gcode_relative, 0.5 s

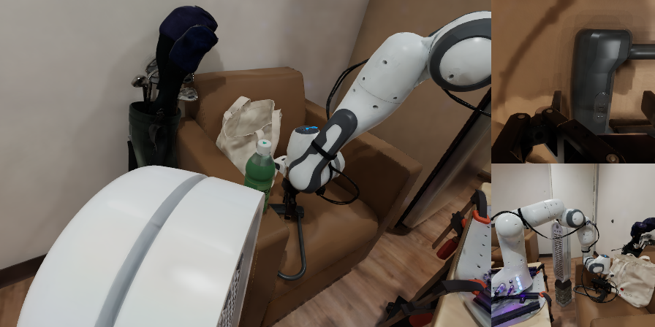R 577 51 -196, -2 0 -100, -67 74 1, 79. Camera 268 662 483, 53 -61 -59, -70 -71 9

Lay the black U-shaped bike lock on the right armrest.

G91 G1 X0.2 Y0.1 Z-0.4 A0.0 B0.0 C0.0 S79.9
